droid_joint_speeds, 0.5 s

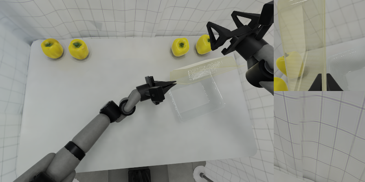R joints -43 76 -66 -110 65 -22 7, 518 -231 290, 91 37 -19, 38 -92 2, 88. L joints -1 29 -44 -94 -3 -33 -25, 374 -111 142, 25 -97 5, -90 -26 -35, 4. Camera 239 62 621, 23 -8 -97, -6 -100 6

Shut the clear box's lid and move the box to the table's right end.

[0.00, 0.00, 0.00, 0.00, 0.00, 0.00, 0.00, 0.00, 0.09, -0.37, 0.00, 0.21, -1.07, -0.08, 0.51, 1.00]
